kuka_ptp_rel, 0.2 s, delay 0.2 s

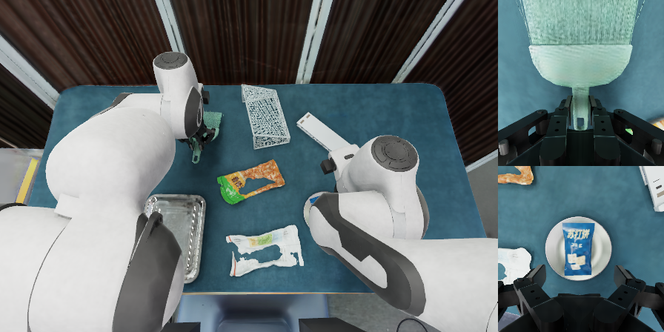R joints 2 -8 -1 -158 -1 150 -59, 386 -244 118, -1 -1 -100, 29 -96 1, 85. L joints -27 34 19 -107 -14 132 -39, 600 141 60, -11 1 -99, -12 -99 0, 19. Camera 216 -15 849, 36 0 -93, -3 -100 -1

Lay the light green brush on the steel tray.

R: GRIP(84.8)
L: PTP_REL {A1 -1.50, A2 -6.64, A3 1.22, A4 -10.48, A5 2.00, A6 4.54, A7 -1.17}
L: GRIP(0.3)
